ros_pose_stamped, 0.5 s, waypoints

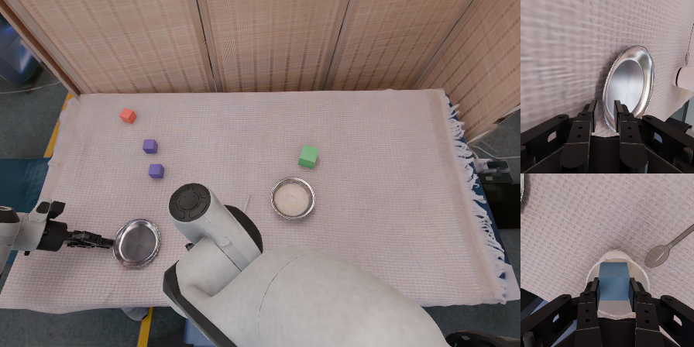R 373 51 95, -2 1 -100, 56 -83 -2, 31. L 370 377 34, -1 -70 -71, 3 -71 70, 20. Camera 245 -70 858, 39 1 -92, 3 -100 0
right_pose: {position: {x: 0.3732, y: 0.0506, z: 0.0952}, orientation: {x: -0.956, y: -0.293, z: 0.008, w: 0.008}}
right_gripper: {position: 0.0313}
left_pose: {position: {x: 0.3700, y: 0.3767, z: 0.0336}, orientation: {x: 0.925, y: 0.011, z: -0.012, w: 0.378}}
left_gripper: {position: 0.0203}

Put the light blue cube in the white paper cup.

right_pose: {position: {x: 0.3753, y: 0.0508, z: 0.0932}, orientation: {x: -0.957, y: -0.290, z: 0.001, w: -0.002}}
right_gripper: {position: 0.0000}
left_pose: {position: {x: 0.3755, y: 0.3755, z: 0.0277}, orientation: {x: 0.924, y: 0.011, z: -0.001, w: 0.382}}
